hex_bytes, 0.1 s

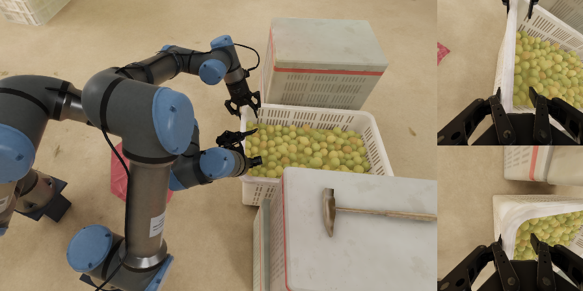R 123 790 691, 37 88 -30, 92 -39 0, 57. L 101 786 469, 35 81 47, 92 -39 0, 57. Camera 1073, 0 82 57, 100 0 0

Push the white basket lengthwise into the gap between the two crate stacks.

7FE80F7F88008008005B380280B7FD8008008005BB
